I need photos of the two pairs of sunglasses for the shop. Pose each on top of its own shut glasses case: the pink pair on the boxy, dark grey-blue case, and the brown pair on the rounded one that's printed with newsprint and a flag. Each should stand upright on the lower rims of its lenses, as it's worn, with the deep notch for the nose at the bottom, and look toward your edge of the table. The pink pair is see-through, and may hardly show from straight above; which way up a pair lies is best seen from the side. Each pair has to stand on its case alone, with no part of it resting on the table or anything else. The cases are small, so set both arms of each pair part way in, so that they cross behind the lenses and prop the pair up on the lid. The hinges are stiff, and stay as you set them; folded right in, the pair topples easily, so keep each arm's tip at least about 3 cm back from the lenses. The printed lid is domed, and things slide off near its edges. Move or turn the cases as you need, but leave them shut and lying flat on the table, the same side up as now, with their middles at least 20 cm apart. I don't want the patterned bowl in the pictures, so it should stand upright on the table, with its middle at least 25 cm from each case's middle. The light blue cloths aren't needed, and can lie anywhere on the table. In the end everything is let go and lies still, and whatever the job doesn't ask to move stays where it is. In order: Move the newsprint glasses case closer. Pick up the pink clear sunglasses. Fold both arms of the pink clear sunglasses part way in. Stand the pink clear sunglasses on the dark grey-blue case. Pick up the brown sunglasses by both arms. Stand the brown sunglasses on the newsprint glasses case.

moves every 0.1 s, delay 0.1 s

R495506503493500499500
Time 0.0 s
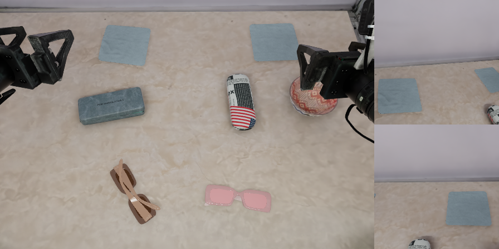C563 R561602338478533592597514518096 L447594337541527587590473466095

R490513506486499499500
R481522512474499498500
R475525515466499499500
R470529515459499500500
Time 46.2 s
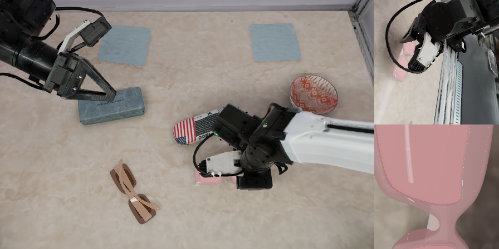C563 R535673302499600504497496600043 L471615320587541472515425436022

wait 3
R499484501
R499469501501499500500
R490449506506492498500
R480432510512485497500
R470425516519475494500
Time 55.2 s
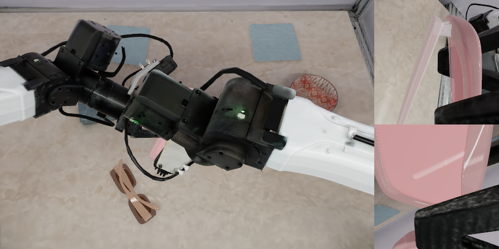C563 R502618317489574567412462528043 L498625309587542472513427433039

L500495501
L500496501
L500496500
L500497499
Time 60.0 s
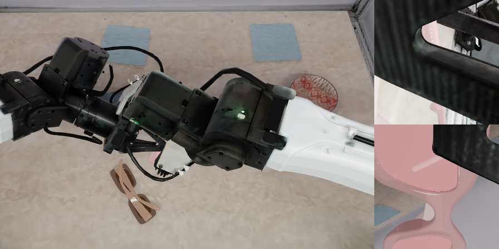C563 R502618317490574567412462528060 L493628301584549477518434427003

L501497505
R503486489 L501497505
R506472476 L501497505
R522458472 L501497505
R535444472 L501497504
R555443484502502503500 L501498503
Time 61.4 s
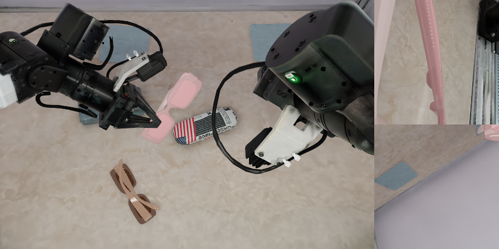C563 R535591311488571569414458528060 L487627315573566484523454414003

R499506498497497497500 L429540526517510548498
R498505499497498498500 L427538526518511549498
R498505499498498499500 L426534529518511549498
R498504499 L425531530518510548498
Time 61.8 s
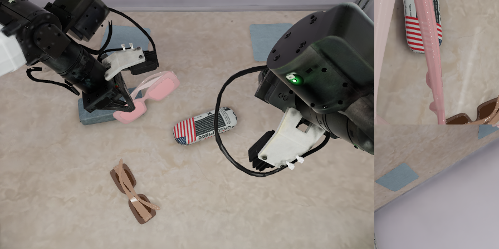C563 R535591310488573568413460527060 L472635326542591495527483405003

R498503500 L426528532518509547498
R499503500 L433523528516508542498
R499503501 L442517524513506536498
R499502501 L457510514508504526498
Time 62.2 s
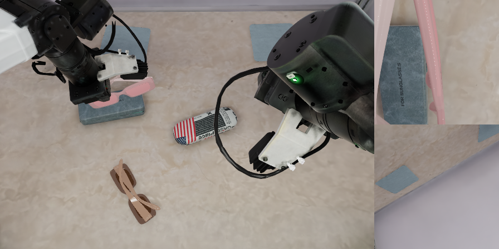C563 R535592310487573567412460527060 L457642336509599510520508402003

R499502501 L469505506504502518498
R499502501 L478502501501500512498
L482502498500499509498
L484502496499498508498
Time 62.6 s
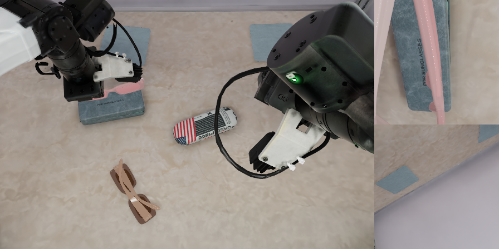C563 R535592310488574567412461527060 L453642339500599515516515402003

L485502496499498507498
L487502495498498506498
L490502495498499504498
L493502496498499503498
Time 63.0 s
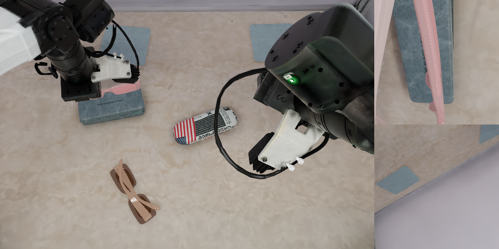C563 R535592310488574567412461527060 L450642339495599515516515402003

L496502497
L499502498
L500502498
L501502499
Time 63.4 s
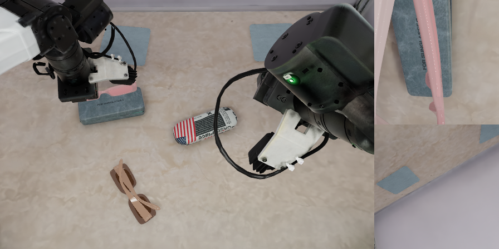C563 R535592310488574567412461527060 L449643338493599514516515402003

hold
hold
hold
hold
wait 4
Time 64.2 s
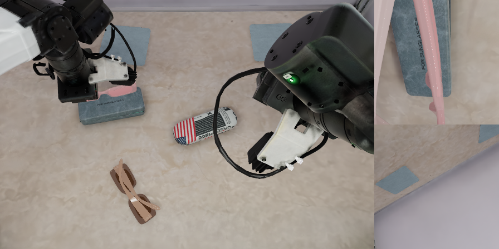C563 R535592310488573567412461527060 L449643338493599513516514402003

hold
L501506501
L501512502
L501523503
L503527506501499500498
L503523507
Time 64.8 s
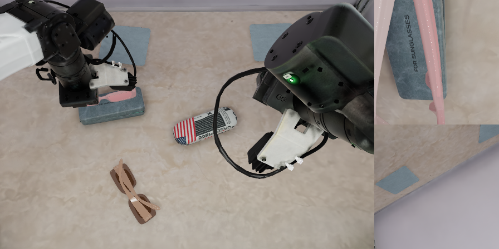C563 R535592310488573567412461527060 L448649337492599511516512402003

L504520509503499499498
L504517508503499498498
L504515507503499498498
L503513507503498498498
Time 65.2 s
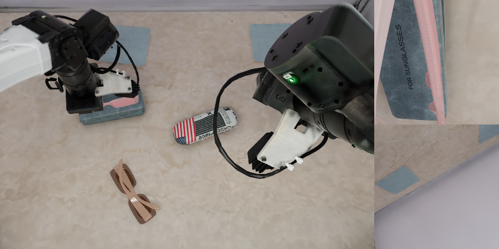C563 R535592310488573567412461527060 L449655338492599512516513402003

L503511506502498499498
L502510506
L502510505
L501508504
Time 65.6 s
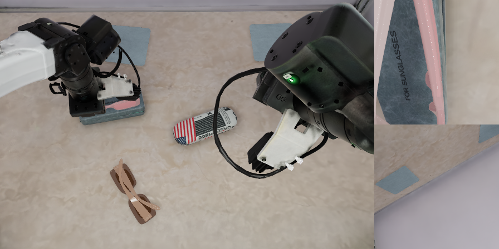C563 R535592310488573567412461527060 L449658338492599512517513402003

L501507503
L501507503
L501507503
L500506502
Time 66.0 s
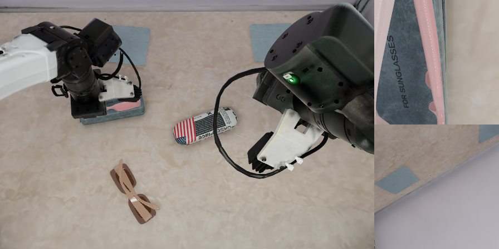C563 R535592310488573567412461527060 L449660338493599513517514402003

L500506501
L499505500
L498505499
L498505499
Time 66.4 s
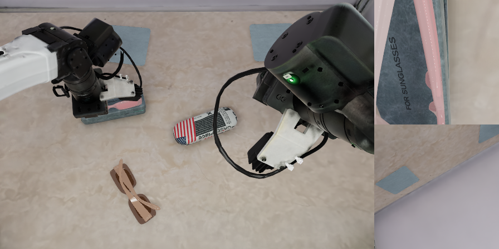C563 R535592310488573567412461527060 L450660339494599514517515403003

L498505499
L498504499
L498504499
L498504498
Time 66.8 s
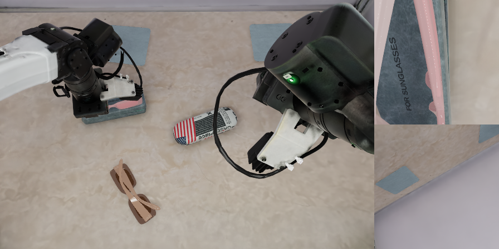C563 R535592310488573567412461527060 L450660339494599514518515403003

L498504499
L498504499
L498503499
L498503499
L498503499
L498503499
L498503499
L498503499
L498503499500500501519
L498503499499500501519
L499501499500501500516
L504489504503501498500
L505482506505501496500
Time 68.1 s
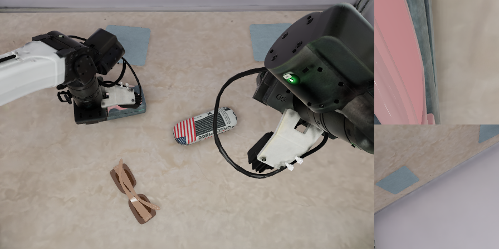C563 R535592310488573567412461527060 L448666337490599509517511402021

L505482506505501496500
L505482506505501496500
L505483506505501496500
L505486506504500497500
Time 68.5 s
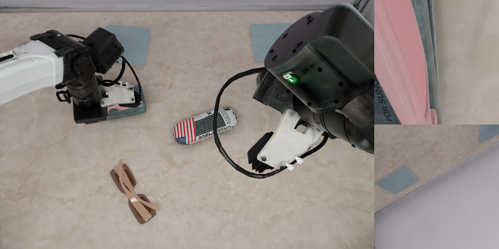C563 R535592310488573567412461527060 L448663338491599511518513402021

L504492504502500498500
L503498503
L503500502
L502501501
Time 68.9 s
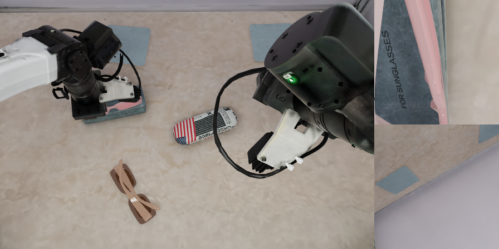C563 R535592310488573567412461527060 L449661339493599514518515403021

L501502500
L500504499
L499505499
L499505499
L499505498
L499505498
L499504498
L499504498499500501487
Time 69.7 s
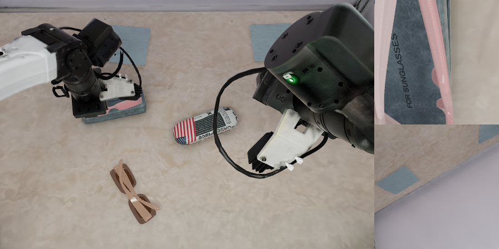C563 R535592310488573567412461527060 L449660339493599515518516403021

L499504499499500501487
L499503499499500500493
L500503499
hold
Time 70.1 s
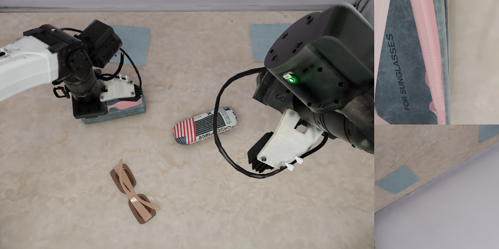C563 R535592310488573567412461527060 L449661339493599514518515403006

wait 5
L500501499500500500510
L500501500500500500510
L500501499500500500507
hold
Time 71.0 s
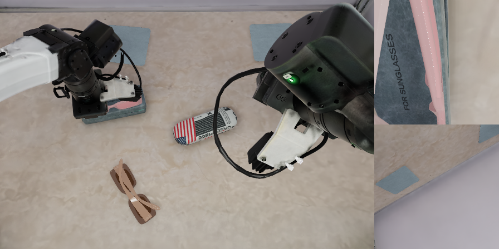C563 R535592310488573567412461527060 L449661339493599514518515403016

hold
hold
hold
hold
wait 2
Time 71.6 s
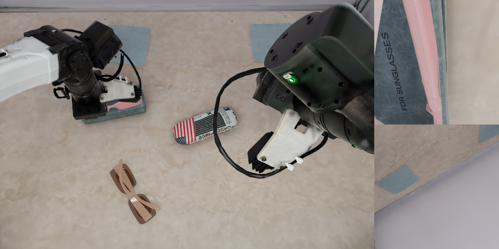C563 R535592310488573567412461527060 L449661339492599513518514403016

hold
L500492499
L501486498
L502468496
L503451495
L510434487501507499500
L514426476500514499500
L523438453497527501500
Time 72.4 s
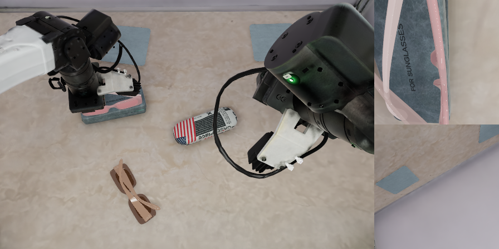C563 R535592310488573567412461527060 L450651338492599513516514402016

L530451436494537501500
L534465426492544502500
L534473425491547502500
L531479426491548503500
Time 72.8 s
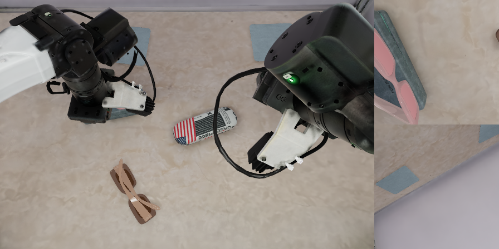C563 R535592310488573567412461527060 L462640321495599510479509403016

L528482426490548503500
L527482427490548503500
L526480428490547502500
L522479440492540501500
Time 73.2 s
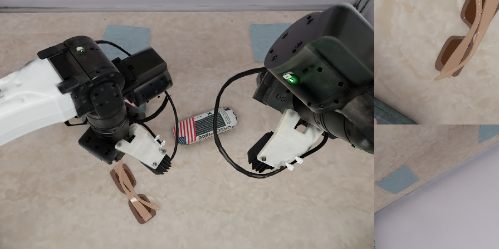C563 R535592310488573567412461527060 L472639300493600502438497422016

L520478451494534499500
L510483470495522499500
L503489483497513500500
L499492492497507501500
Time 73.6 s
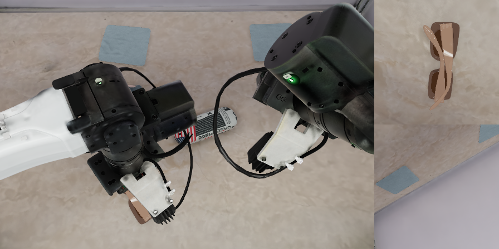C563 R535592310488573567412461527060 L478635289494600499420495440016

L500493495498505500500
L500493495498504500500
L501494495499503500500
L501495496
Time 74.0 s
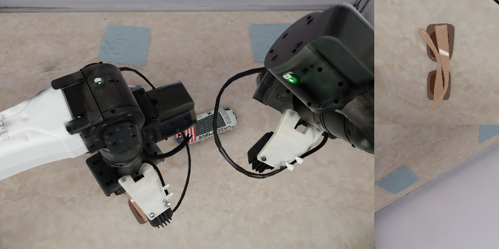C563 R535592310488573567412461527060 L478634289494600499419495442016

L501497496
L500499497
L500501498
hold
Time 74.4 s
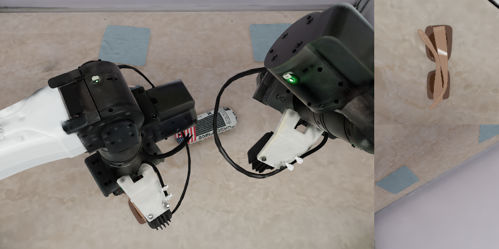C563 R535592310488573567412461527060 L478633288494600498418494443016

hold
hold
L499512503498500502534
L497523506497500503534
L493544512494500507522
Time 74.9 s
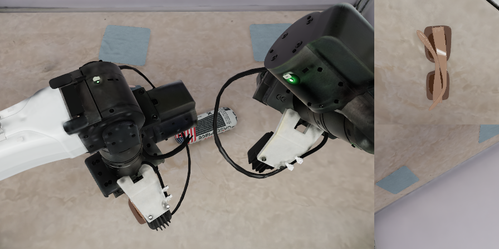C563 R535592310488573567412461527060 L478634288493600497417493444049

L489561517492500509500
L487573521492499509500
L486577522493499508500
L489567514496500504500
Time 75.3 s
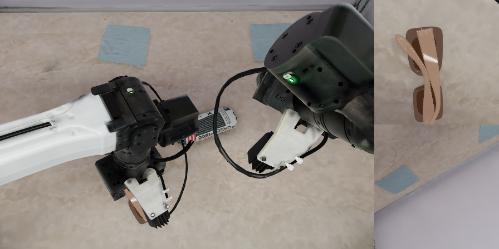C563 R535592310488573567412461527060 L473654291481597488419477446050

L493557508
L496543504
L497534503501499496500
L499522505501499497500
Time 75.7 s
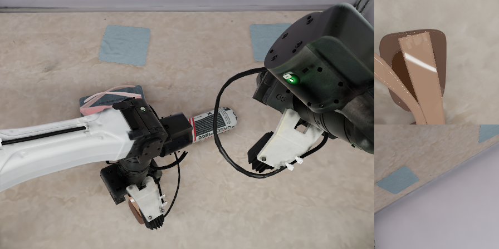C563 R535592310488573567412461527060 L471668291479597486419474447050

L499514504
L498508505
L496506503
L495505503
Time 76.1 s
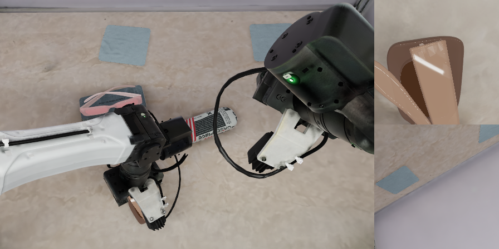C563 R535592310488573567412461527060 L472671292481597487418477447050

L494505502
L494504502
L494503501
L497502501
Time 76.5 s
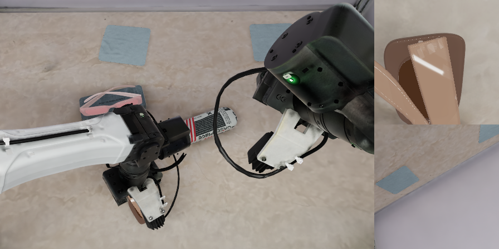C563 R535592310488573567412461527060 L471672292480597486419476447050

hold
hold
hold
L500500500500500500495
L500500500500500500495
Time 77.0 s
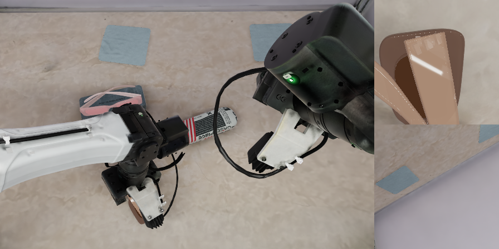C563 R535592310488573567412461527060 L470672292480597486419476446049

L500500500500500500494
L500500500500500500494
L500500500500500500494
L500499500500500500494
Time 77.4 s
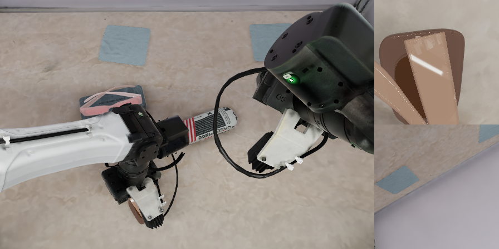C563 R535592310488573567412461527060 L470672292480597486419476446040

L500499500500500500494
L500499500500500500494
L500500500500500500494
L500499500500500500494
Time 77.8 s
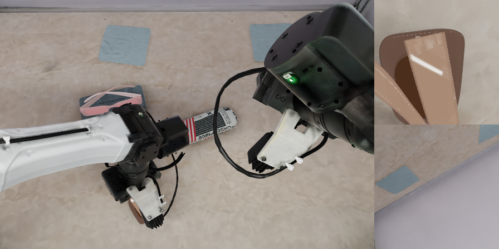C563 R535592310488573567412461527060 L470672292480597486419476446032

L500500500500500500494
L500500499500500500494
L500500500500500500494
L500500500500500500494
